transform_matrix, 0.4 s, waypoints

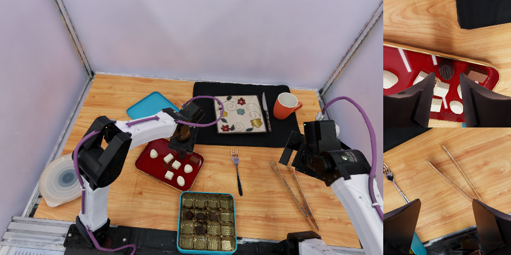R 234 -305 190, 55 -23 -80, -36 -93 2, 84. L 334 68 44, 35 -6 -94, -15 -99 1, 40. Camera -110 20 847, 56 2 -83, 8 -100 3
right matrix: 0.753 -0.363 0.549 0.234 -0.283 -0.932 -0.228 -0.305 0.594 0.017 -0.804 0.190; gripper: 0.084
left matrix: 0.926 -0.150 0.346 0.334 -0.136 -0.989 -0.062 0.068 0.352 0.010 -0.936 0.044; gripper: 0.040

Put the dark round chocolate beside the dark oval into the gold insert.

right matrix: 0.752 -0.364 0.549 0.235 -0.283 -0.931 -0.229 -0.306 0.595 0.017 -0.804 0.191
left matrix: 0.927 -0.148 0.344 0.331 -0.136 -0.989 -0.059 0.070 0.349 0.008 -0.937 0.020
